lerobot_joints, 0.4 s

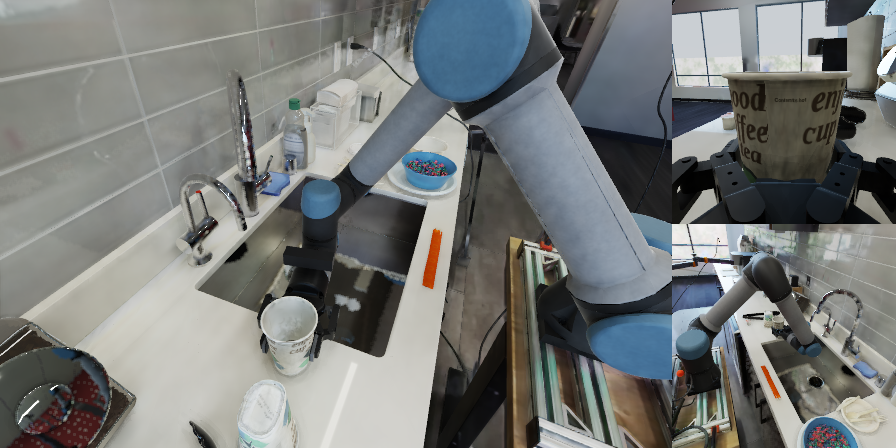R joints -188 -44 102 -58 -22 -180, 467 299 52, -24 97 1, 97 24 -1, 68. Camera 306 551 532, 28 -74 -61, -92 -39 5
{"j1.pos": -188.2, "j2.pos": -43.6, "j3.pos": 101.9, "j4.pos": -58.0, "j5.pos": -22.4, "j6.pos": -180.0, "grip.pos": 80}

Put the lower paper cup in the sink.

{"j1.pos": -188.5, "j2.pos": -43.3, "j3.pos": 101.5, "j4.pos": -57.9, "j5.pos": -22.6, "j6.pos": -180.0, "grip.pos": 100}
